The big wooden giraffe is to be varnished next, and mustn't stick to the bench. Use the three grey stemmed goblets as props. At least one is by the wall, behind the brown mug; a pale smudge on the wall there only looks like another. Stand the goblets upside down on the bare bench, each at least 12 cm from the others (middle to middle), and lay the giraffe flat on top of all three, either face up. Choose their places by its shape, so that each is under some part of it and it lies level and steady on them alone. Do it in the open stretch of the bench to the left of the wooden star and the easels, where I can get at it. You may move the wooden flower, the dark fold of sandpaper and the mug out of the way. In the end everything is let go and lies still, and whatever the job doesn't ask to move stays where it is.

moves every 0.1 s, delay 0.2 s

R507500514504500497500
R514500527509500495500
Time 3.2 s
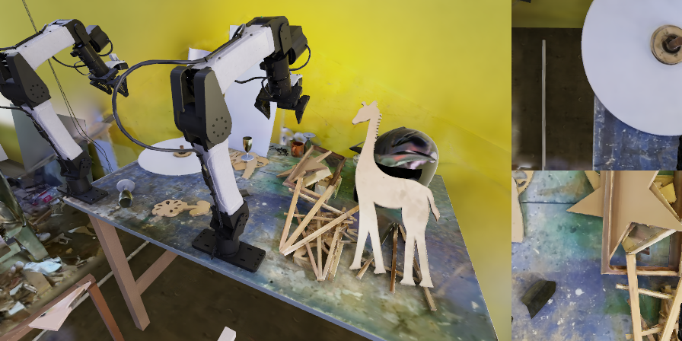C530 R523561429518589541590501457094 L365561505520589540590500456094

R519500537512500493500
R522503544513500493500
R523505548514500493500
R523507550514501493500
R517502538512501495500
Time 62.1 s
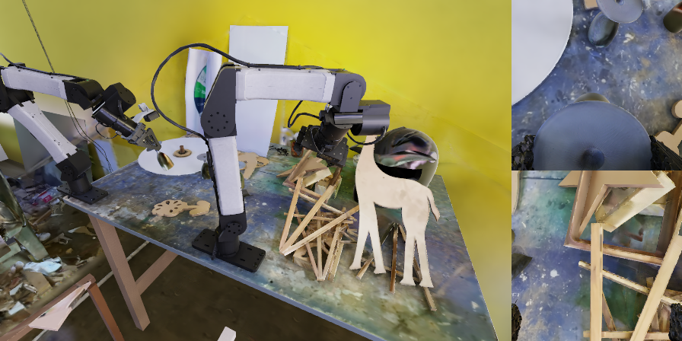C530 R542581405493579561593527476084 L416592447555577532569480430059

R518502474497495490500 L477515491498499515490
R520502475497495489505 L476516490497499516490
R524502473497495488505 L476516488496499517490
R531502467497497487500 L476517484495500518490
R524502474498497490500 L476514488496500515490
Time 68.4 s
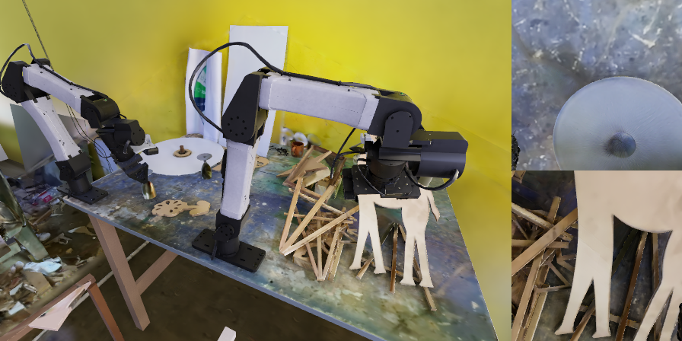C530 R570586369526582552596482480093 L402614435516596524571506429084

L502470501501500499500
R506506503500500499487 L502458507502501497500
R511511506499500498487 L498453515503501497500
R515515509499501497493 L495454520503501496500
R515520511499501498487 L490458529504501495500
R513523513500501500487 L484464536506502495500
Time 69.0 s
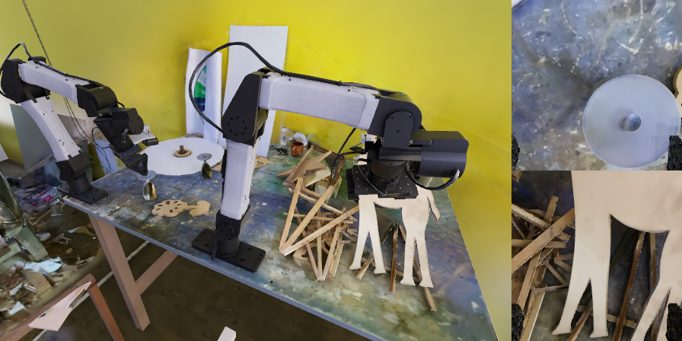C530 R571586369527582551596481480081 L403604435519595524570504429084

R512523511499501500493 L481471538507503496500
R512524511499501500492 L481471539507504495505
R511525511499501500492 L482472540507504495505
R511524511 L483473538507504495500
R510524510 L483473537506505495500
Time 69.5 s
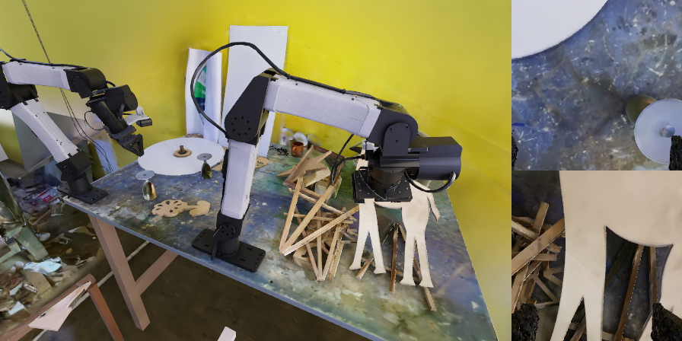C530 R575592374527581552596481481063 L398594448523593528572503430087

R510525511 L483472535506506494500
R510525510 L485472532505507494500
R508525511 L488470530504506492500
R506525510499501501500 L489469531504504491500
R503526511 L490468532505502489500
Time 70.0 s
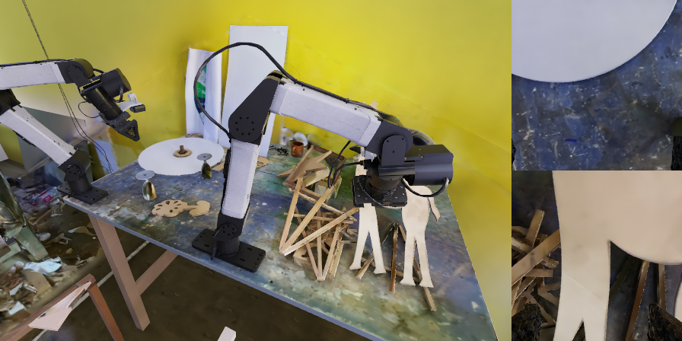C530 R577598379526581553596482481061 L388587464524591534573505432088

R504524509498500501500 L490467532506501489505
R503522509 L491466533507501488505
R504519507498501501500 L493466533507501488500
R503517505 L498471526507502489500
R502517504 L502473524508504491500
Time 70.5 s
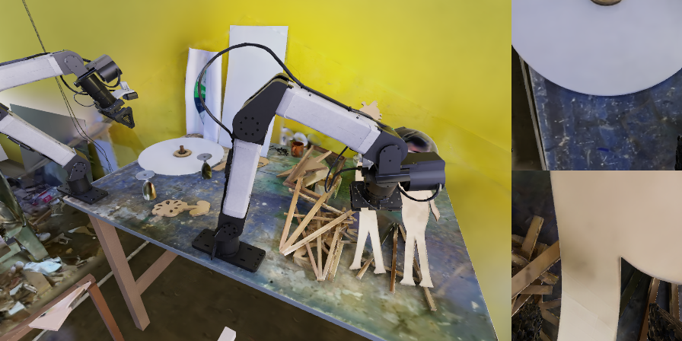C530 R577604382524581554597483482061 L379580477525589537580503440092

R502516504 L503475523508504492500
R501516504 L502474525509502492500
R501515503 L503475523509502492500
R501515502 L505477521509502492500
R501514502497500501500 L506477519509502492500
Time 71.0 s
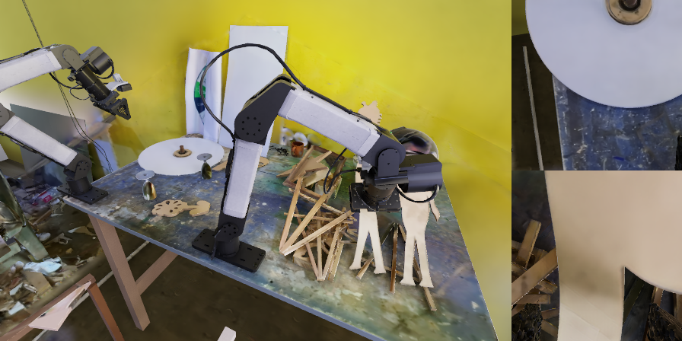C530 R578606384524581554597484481061 L374575484527587540582501443092

R501514502497500501500 L506477519509502492500
R500514502497500501500 L506477519510502492500
R501513502 L506477519510502493500
R501512502 L506476519510502493500
R500513502497501501500 L507477518510502493500
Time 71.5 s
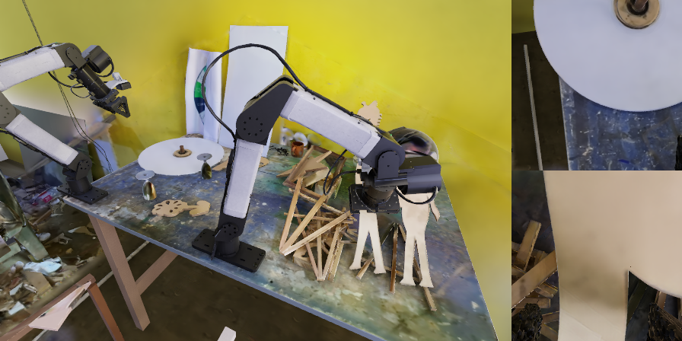C530 R578608385524581554597484482061 L372575487527588540583500444092

R500512501497501501500 L508479516510502493500
R499512500497501501500 L509480514509502493500
R499512500497501501500 L509480514509502493500
R499512500497501501500 L508480514509502494500
R500510500 L508480513510502494500
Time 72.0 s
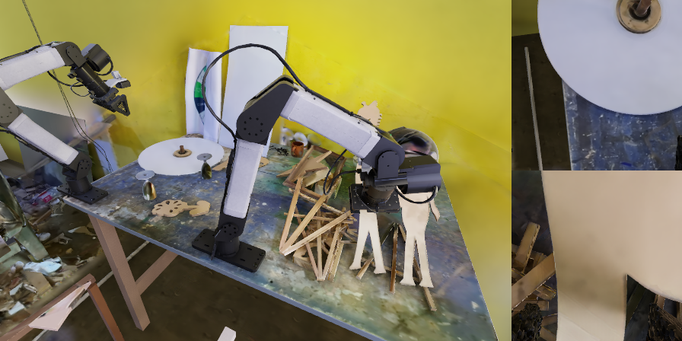C530 R578608385524581554597484482061 L372574488528587540583499444092

R501506500 L508483512509502494500
R502503499 L506488508506501496500
L503492505504500497500
L501495502503500498500
L500498500
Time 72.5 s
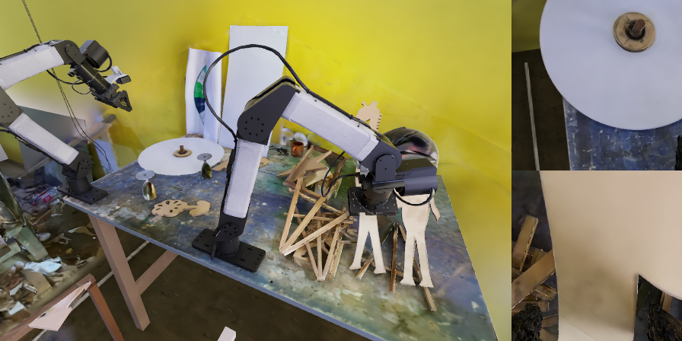C530 R578611385523582552597484481061 L373570492532583545582499443092

hold
L499501498
L499502498
L499502499
L499503499
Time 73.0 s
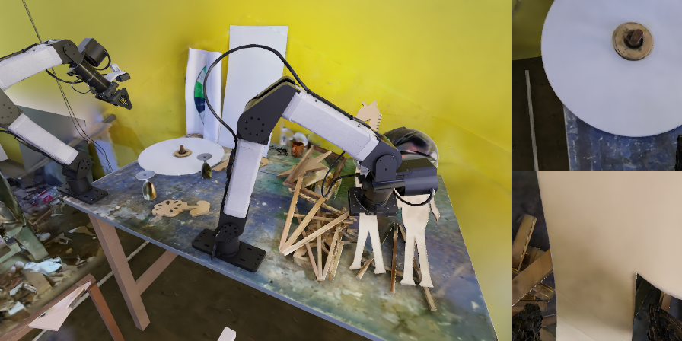C530 R578611385524582552597484481061 L374568492534581547582499443092

L499503499
L499503499
L499503499
L499503499
R500499501500500500460 L499503499
R500499500500500500460 L500503499
R500499500500500500460 L500503499
R500499500500500500460 L500502499
R500499500500500500460
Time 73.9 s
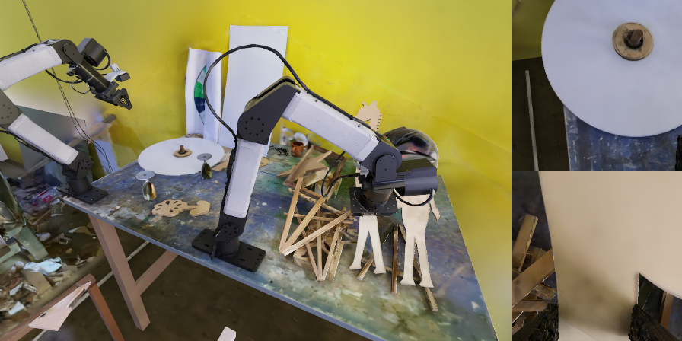C530 R578611385523582552597484481041 L374568492534581547582499443092

R501499500500500499460
R499497498500500500490
R497495495
R497493494
R496491494
R493484494501500502490
R490477493501500503490
R489465492
R492456491
R496448491501499497490
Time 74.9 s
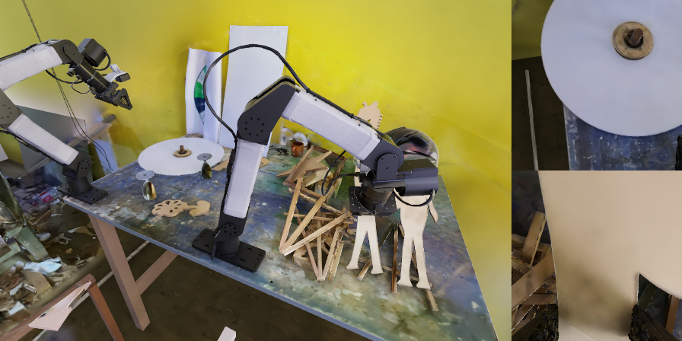C530 R576610384520583551597488481041 L374569492534582547582499443092

R499444490500499494490
R498447492500498494490
R496452493500498494490
R494464496501498495490
R493474498501498496490
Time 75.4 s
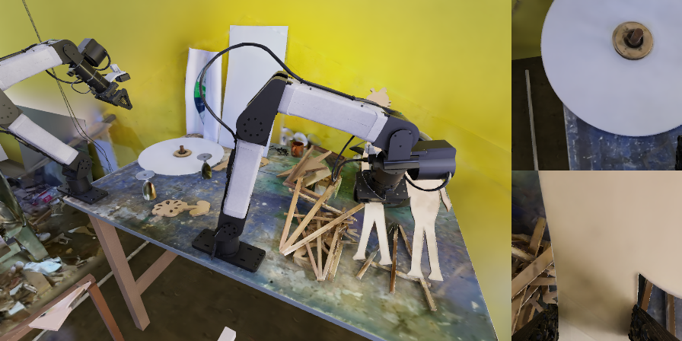C530 R577597380521583551597488480041 L374569492534582547582499443092

R493479499501499496490
R496479499501499495490
R497479499501499494490
R498479499501499494490
R499479499501499494490
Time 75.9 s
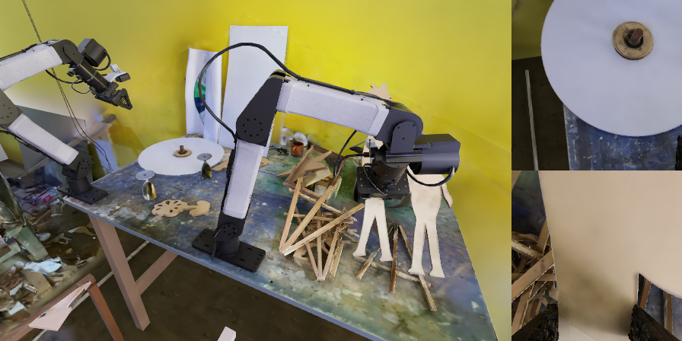C530 R576594380520584551597489480041 L374569492534582547582499443092

R500483501501499495490
R500490502501499497490
R500497503
R500501503
R501501502
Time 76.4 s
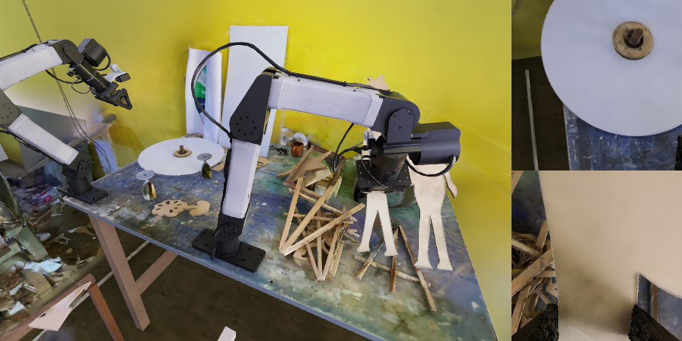C530 R576589379524583551597484481041 L374569492534582547582499443092

R501501501
R501501501
R501502501
R501502500
R501502500
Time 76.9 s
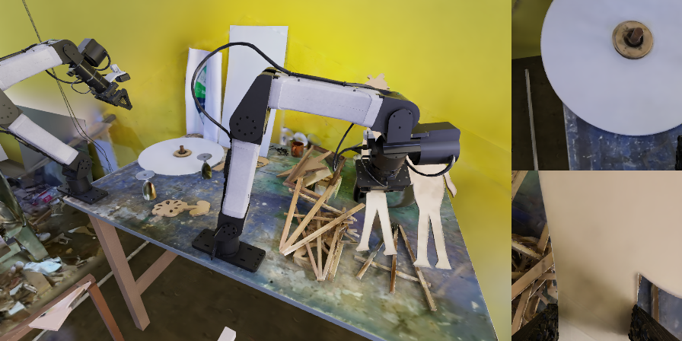C530 R576588379524582552597484481041 L374569492534582547582499443092

R501502500
R501502500
R501502500
R486503502496495502490
R471504504492491504490
R466504503491491505490
R455503506488488506490
R449503507487486506490
R447505507486485506490
R445507508485484506490
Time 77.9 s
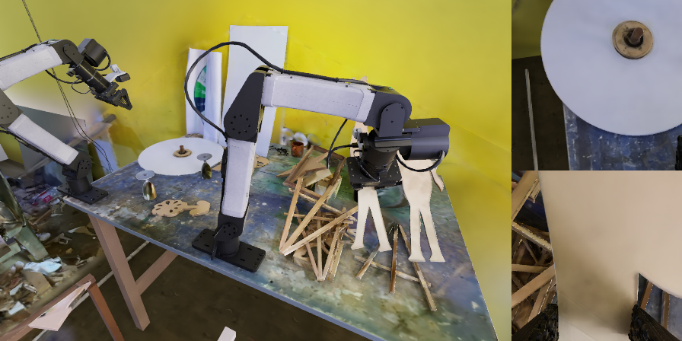C530 R569588381518585549598484491041 L374569492534582547582499443092

R445508509485483506490
R453509506486485506490
R453510507487485505490
R453511508486484505490
R458511506488486505490
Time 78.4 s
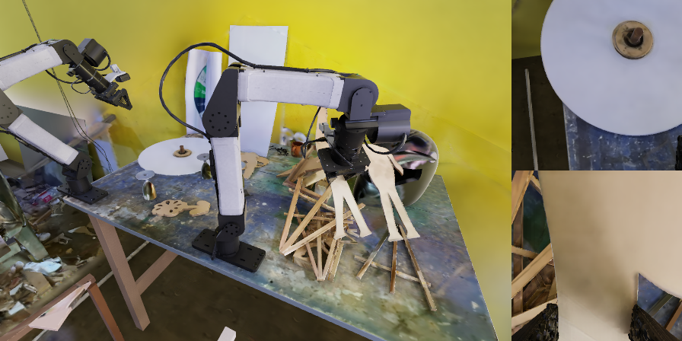C530 R553587388508591541598485513041 L374569492534582547582499443092

R457510508488484504490
R457511508487483503490
R462512506488486503490
R461511507488485502490
R461512507488484501490
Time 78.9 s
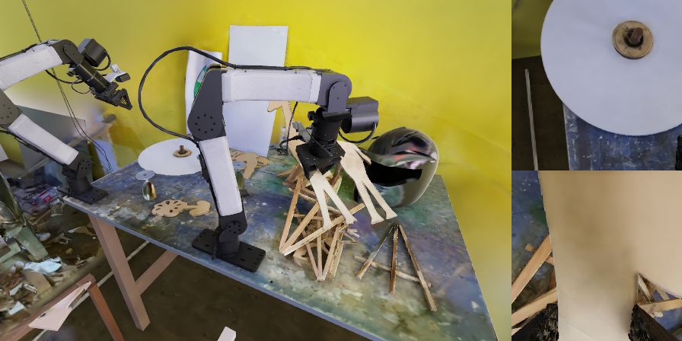C530 R539588396500594534593487535041 L374569492534582547582499443092

R467512504488487502490
R466511505488487502490
R465512506488486501490
R470513502488489501490
R469512505489488500490
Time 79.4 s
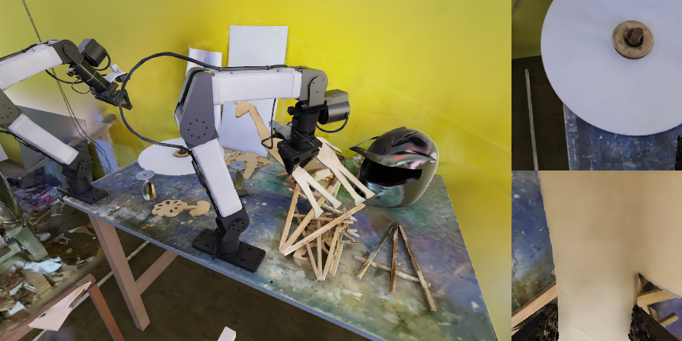C530 R528589404495596528582488556041 L374569492534582547582499443092

R470512506489487498490
R475512504490490499490
R475512506490488497490
R476512507490487496490
R480512505491489496490
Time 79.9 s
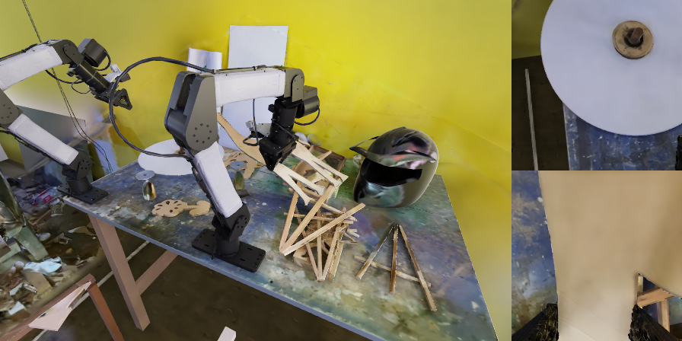C530 R515590412490597521565490575041 L374569492534582547582499443092

R480512508492488495490
R481513511491487494490
R486513508492490494490
R485514512492489494490
R487515516493487492490
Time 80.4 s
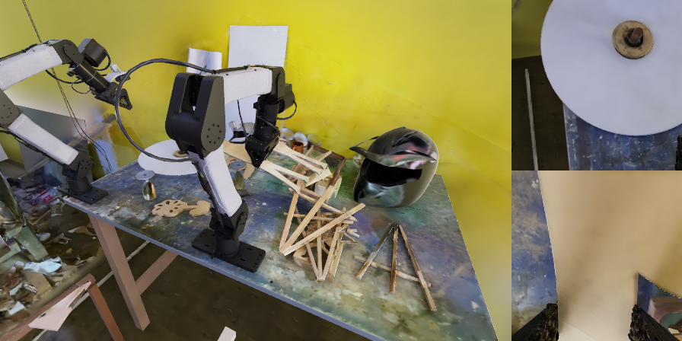C530 R503591418488598515544492589041 L374569492533582547582499443092

R490514513493489492490
R489513517494487492490
R490511520496486491490
R483511528496481490490
R481511531498478490490
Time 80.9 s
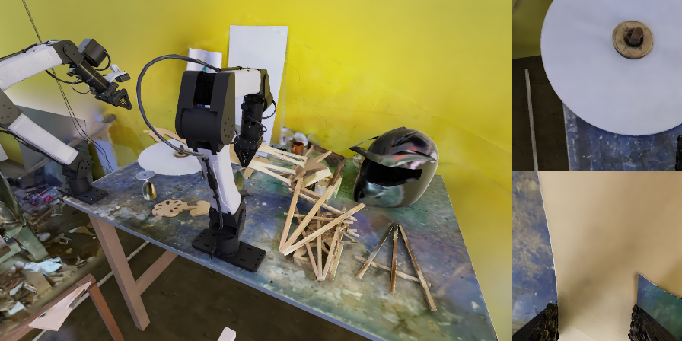C530 R493595424487599507524496597041 L374569492533582547582499443092

R482510532499478489490
R483510532499477489490
R493508523500483490490
R495508521500484490490
R496508519500485490490
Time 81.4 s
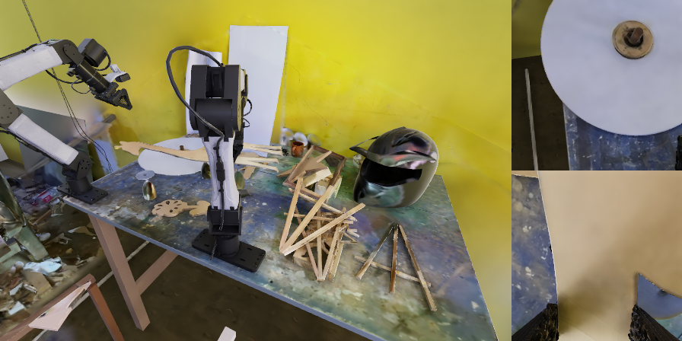C530 R481597435490599502494497600041 L374569492533582547582499443092

R493508521499484490490
R497508515499488491490
R501507512499491492490
R503506511500492492490
R501506512500491492490
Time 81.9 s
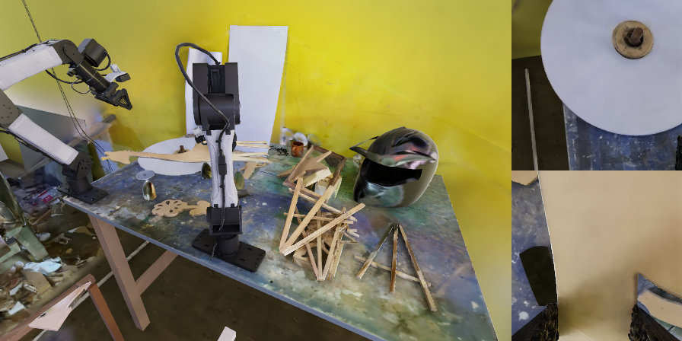C530 R475599442492600501477497597041 L374569492533582547582499443092

R501508511499492492490
R502508510499493492490
R503507510500494492490
R503506509500494492490
R503506509500494492490
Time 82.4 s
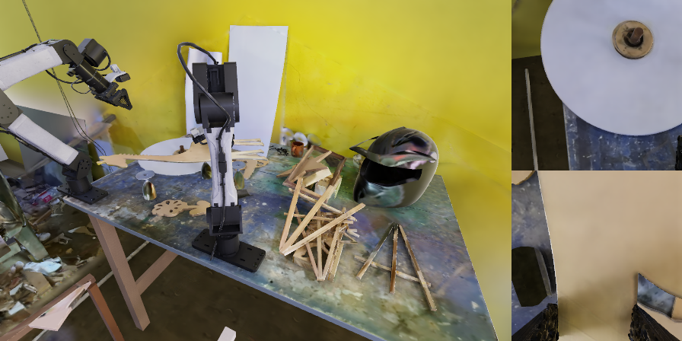C530 R472600445493600501469497595041 L374569492533582547582499443092

R505506508499495492490
R507507505499497492490
R509506504499498492490
R509506502499498492490
R509506502499498492490
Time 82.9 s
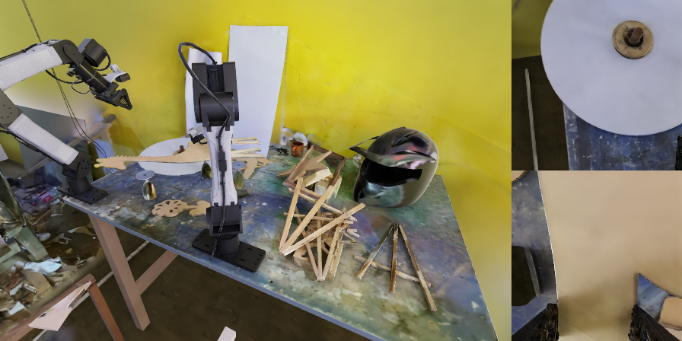C530 R470600447494600501464497593041 L374569492533582547582499443092

R509506502499498492490
R508505502499499494490
R506503502500500495490
R504501501
R502500501
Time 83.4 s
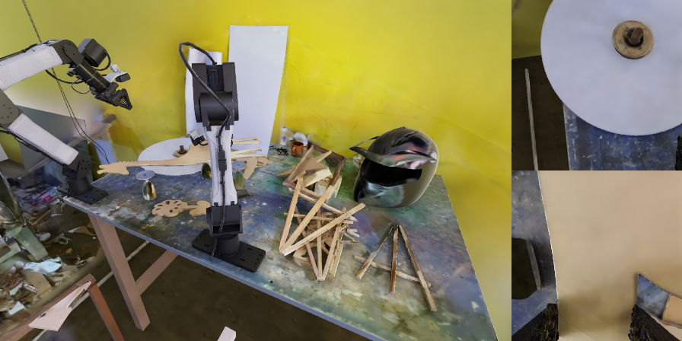C530 R471601447498600500463500593041 L374569492533582547582499443092

hold
hold
hold
hold
R500506503501500501490
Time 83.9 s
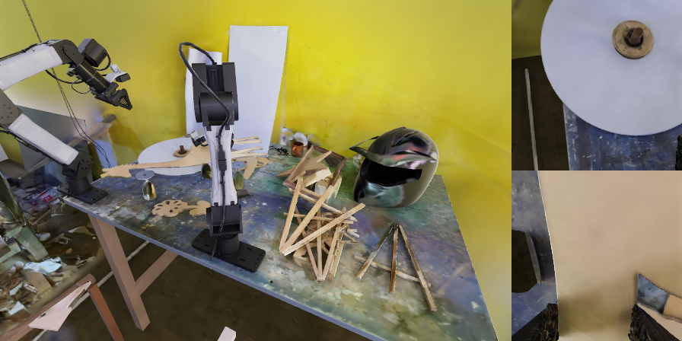C530 R472601448501600500462500593041 L374569492533582547582499443092

R501511506503500502490
R501511505
R501515499499501501490
R501516495
R502517493497500501490
R502517492496500501490
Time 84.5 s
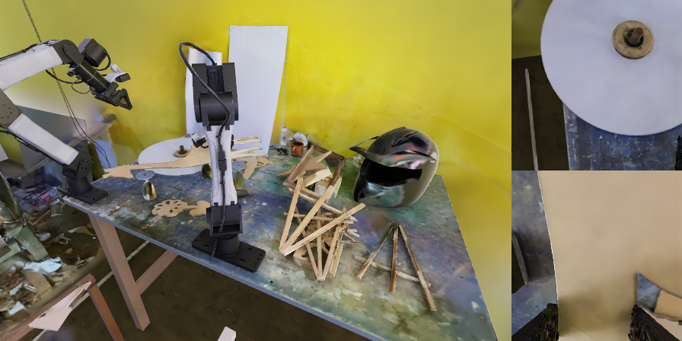C530 R472603450501600504462497593041 L374569492533582547582499443092

R501516493497500501490
R501514494497500501490
R501515493497500501490
R501514494497500501490
R501514493497500501490
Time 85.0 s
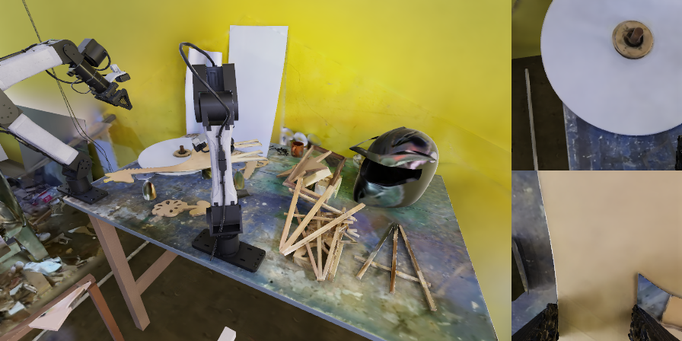C530 R472607449501600503463498593041 L374569492533582547582499443092

R501511493497500501490
R501510494497500501490
R502509494497500501490
R502509494497500501490
R502509493497500501490
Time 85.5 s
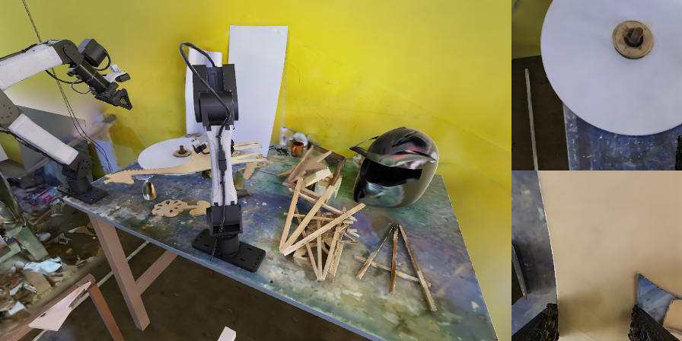C530 R472608449500600503463497593041 L374569492533582547582499443092

R502507494497500500490
R503505496
R503503497
R503503497
R503503497
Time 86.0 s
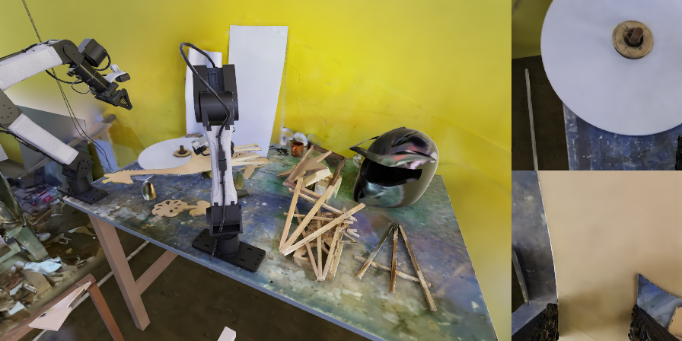C530 R472610448499600501463498593041 L374569492533582547582499443092

R502503497
R502503497
R501503497
R501503497
R501503497
R501503497
R501502497
R501503497
R501503497498500500520
R501503497498500500520
R501502497498500499518
R501498501
R500495502
R499495502
R500485496499501500500
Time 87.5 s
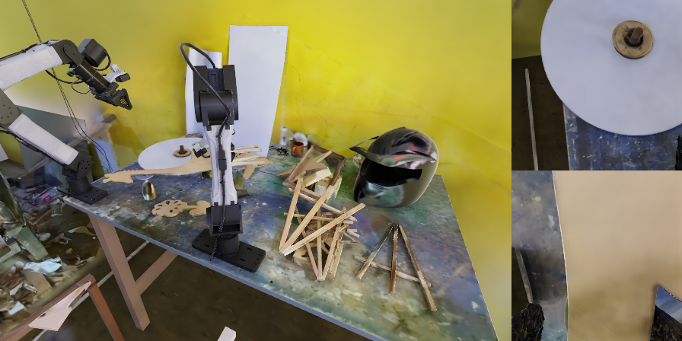C530 R472611447500600499462501592059 L374569492533582547582499443092

R501476491496501500500
R501461494499505501500
R501452498502509503500
R506456495503516505506
R510461490504522506506
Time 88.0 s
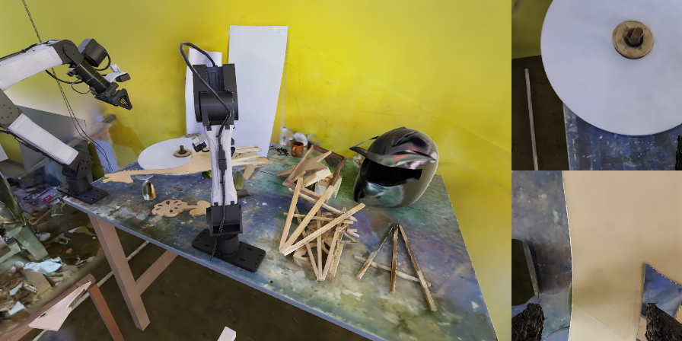C530 R472605447500600499463501593059 L374569492533582547582499443092

R511467485504526508508
R509466486505527510505
R507467488506528511507
R506468489507529511505
R505468490507528511507
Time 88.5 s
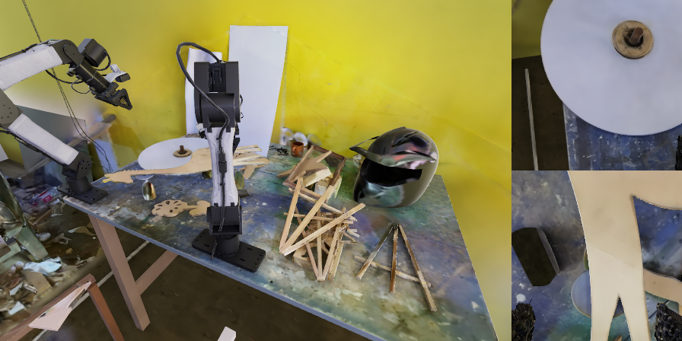C530 R479595446497600503487496599070 L374569492533582547582499443092

R505468490508528511505
R505468490508527511507
R506468491508527511505
R506467491509526510507
R507467492509525510505
